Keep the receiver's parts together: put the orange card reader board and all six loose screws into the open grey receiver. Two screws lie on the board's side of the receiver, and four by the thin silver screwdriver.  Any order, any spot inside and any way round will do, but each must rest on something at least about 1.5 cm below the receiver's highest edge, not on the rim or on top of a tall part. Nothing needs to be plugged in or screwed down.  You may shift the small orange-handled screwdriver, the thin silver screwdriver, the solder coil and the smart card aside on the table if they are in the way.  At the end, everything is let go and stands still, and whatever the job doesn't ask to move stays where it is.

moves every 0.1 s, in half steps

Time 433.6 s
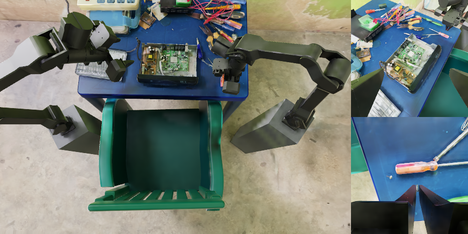C577 R556717342501600500517500599004 L459658342562567540554501416086

hold
hold
R485494510501502504500
R442482537506512515500
R399470567513522527500
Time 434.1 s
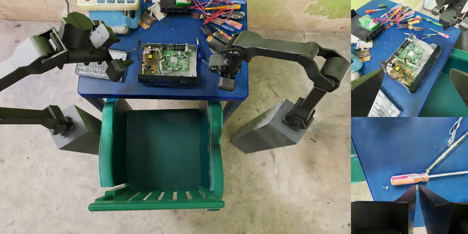C577 R548715348495600503522498598004 L459658342562567540554501416086

R377460582514528535500
R386460576512526532500
R421470552507518523500
R468488523502508510500
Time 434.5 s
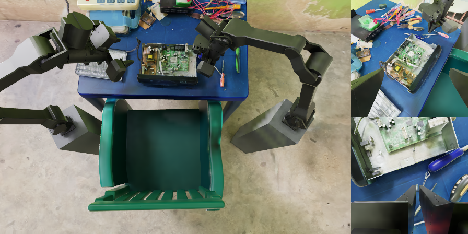C577 R529709360477597513538497593004 L459658342562567540554501416086

R495498504
hold
hold
hold
R483512511502504506500
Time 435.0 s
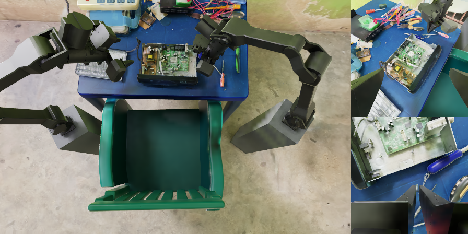C577 R529709361477597512538497592004 L459658342562567540554501416086

R443538537505512518500
R416558556507518525500
R429550549507516523500
R466524524502506512500
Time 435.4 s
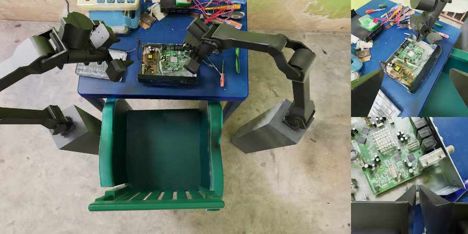C577 R516719369465592519547499588004 L459658342562567540554501416086

R491504505
hold
hold
hold
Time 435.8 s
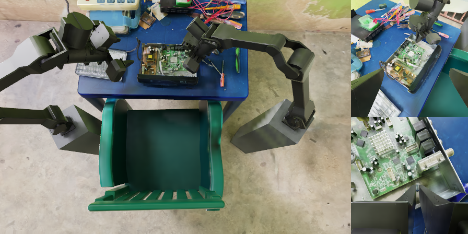C577 R516719369465592519547500588004 L459658342562567540554501416086

R500498500500500500514
R500498500500500500514
R500494500500500500508
R500494500
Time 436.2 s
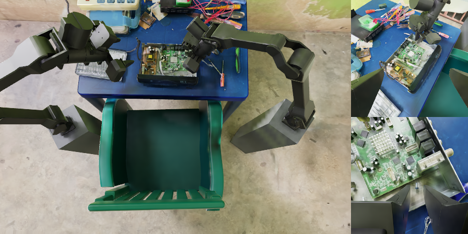C577 R516719369465592519547500588017 L459658342562567540554501416086

R504484499
R505476496
R507470495
R504482499
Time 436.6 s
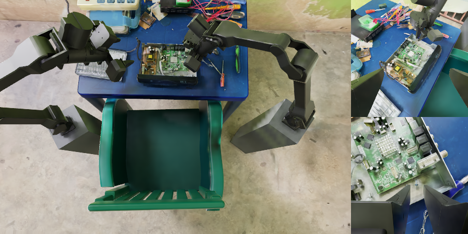C577 R517714369465592519547500588017 L459658342562567540554501416086

R500494500
hold
hold
R512502480496502495500
R547508437486508486500
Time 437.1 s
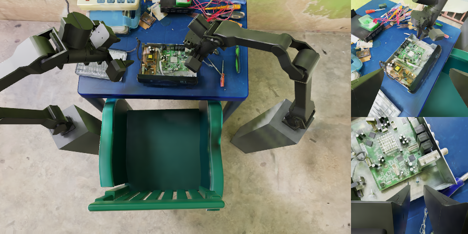C577 R519714366467593517548501588017 L459658342562567540554501416086

R594510387477514473500
R631512355472518461500
R647510353473520457500
R638508379479518461500
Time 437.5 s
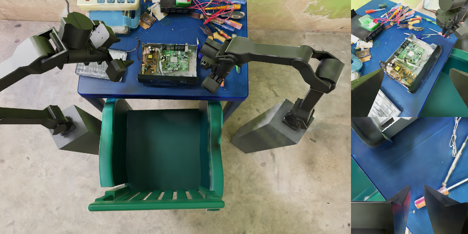C577 R544715339493600502558502581017 L459658342562567540554501416086

R595502425488512475500
R542500471496504489500
R509498495
hold
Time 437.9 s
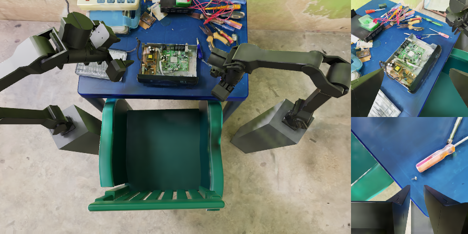C577 R552715333501600499561500579017 L459658342562567540554501416086

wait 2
R498518501
R497556499
R499566496
R499538496
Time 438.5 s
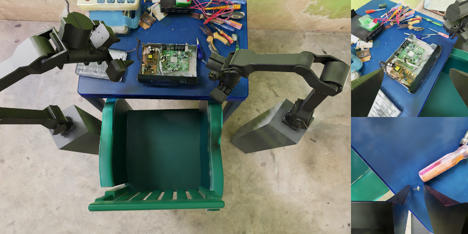C577 R552723332501600499561500579017 L459658342562567540554501416086

R499508498
R497504503
R497502503
R497502503
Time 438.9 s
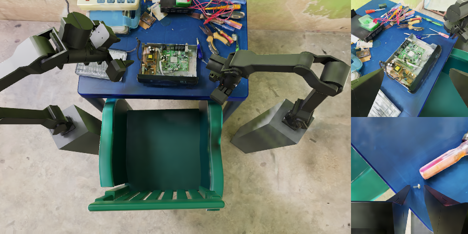C577 R553723332502600499561500579017 L459658342562567540554501416086

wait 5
R498502501503500501488
R498504501503500501488
hold
hold
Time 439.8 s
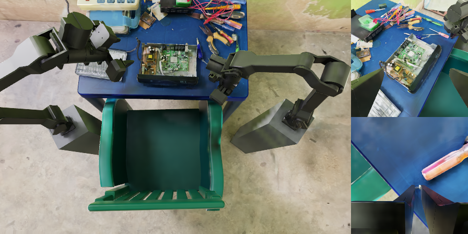C577 R552723331500600499561500580006 L459658342562567540554501416086

R503502501
hold
R503490501
R503478501
R501470502
R500468500
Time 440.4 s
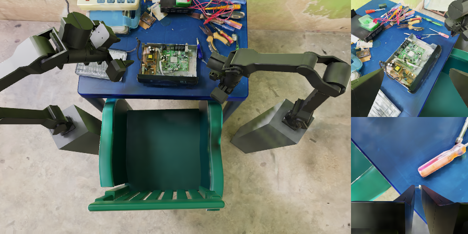C577 R552720332501600500561499579006 L459658342562567540554501416086

R499476498
R499488498
R499496498
hold
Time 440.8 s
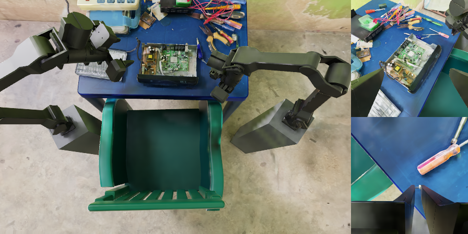C577 R552718332501600500561499579006 L459658342562567540554501416086

hold
R489494504
R464486518503496507500
R430474535508492514500
R403464548512488519500
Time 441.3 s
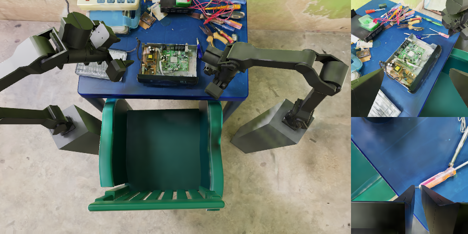C577 R543714337495600503558500581006 L459658342562567540554501416086

R391458557512486521500
R393458556512486521500
R404458550513486518500
R425466539512490515500
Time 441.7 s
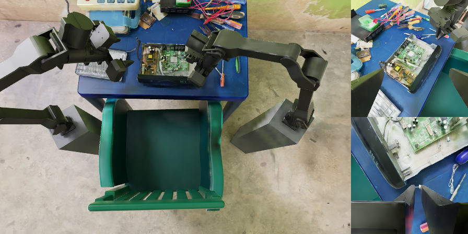C577 R522707348480597511551501586006 L459658342562567540554501416086

R451478523508494510500
R480492510
R496498501
hold
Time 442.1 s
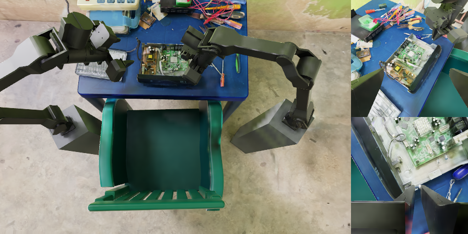C577 R518705350477597513549500587006 L459658342562567540554501416086

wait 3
R494516502
R481552507501498502500
R477580513504496505500
R480572510504496505500
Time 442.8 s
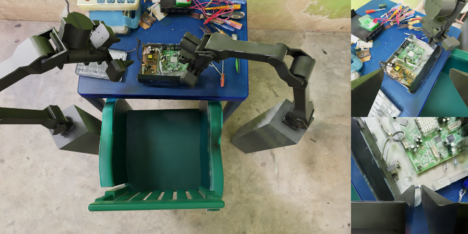C577 R515716351476596513548500588006 L459658342562567540554501416086

R491534504
R496504501
hold
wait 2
R500498500500500500512
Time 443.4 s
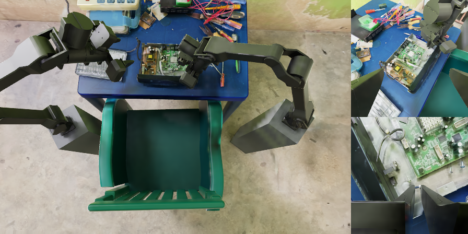C577 R515718352475596514547500588008 L459658342562567540554501416086

R500498500500500500512
R500496500500500500508
R500494500
R501484497
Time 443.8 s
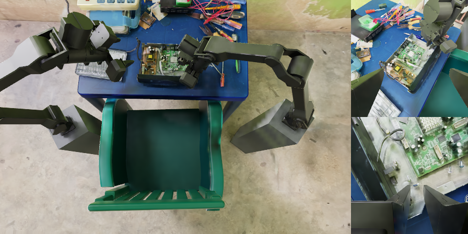C577 R515718352475596514547500588017 L459658342562567540554501416086

R504476499
R506472498
R504484499
R502494499
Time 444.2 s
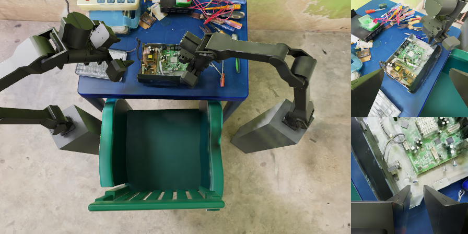C577 R515713351475596514547500588017 L459658342562567540554501416086

hold
hold
R503490501501500502500
R512464508503502507500
R524428517508506514500
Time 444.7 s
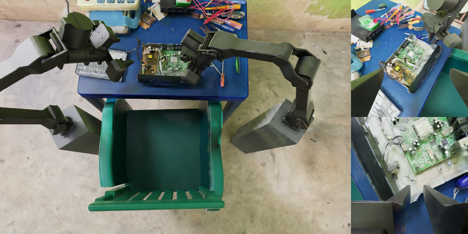C577 R517709352472595516548500588017 L459658342562567540554501416086

R538396522512508521500
R552376523516510526500
R568366521518512530500
R580364514520512531500
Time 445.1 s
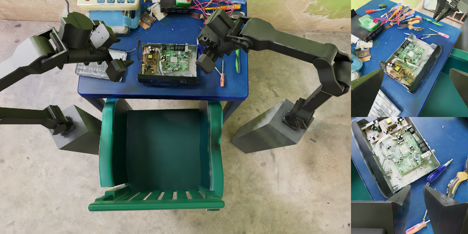C577 R528684357457586528555500584017 L459658342562567540554501416086

R589370504520512531500
R591384497522512528500
R586404490520510524500
R575424488517510521500
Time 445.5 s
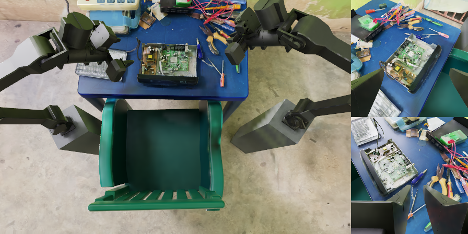C577 R543663357445572542560499580017 L459658342562567540554501416086

R558446489513508517500
R536468493508504510500
R514490497
hold
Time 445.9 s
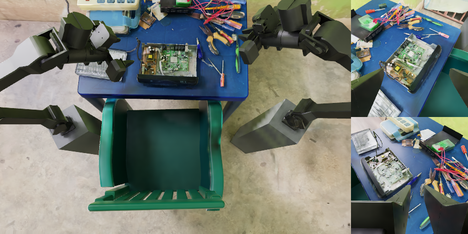C577 R551656355442565549563499577017 L459658342562567540554501416086

hold
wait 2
L504500505
L512502519500496500500
L523502538501492502500
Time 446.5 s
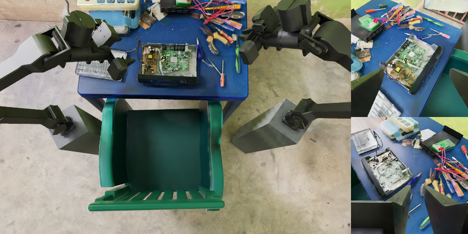C577 R551656355442565548563499577017 L460659343562567541554501416086

L534506555501490502500
L543512573501488504500
L550522590500484504500
L554534606500482506500
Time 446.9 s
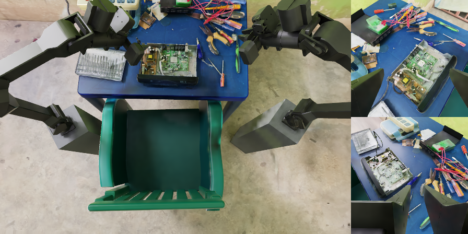C577 R551656355442565548563499577017 L470663360555569546562503422086

L553546617500480506500
L551558622502480506500
L546572626500480506500
L538584627500480504500
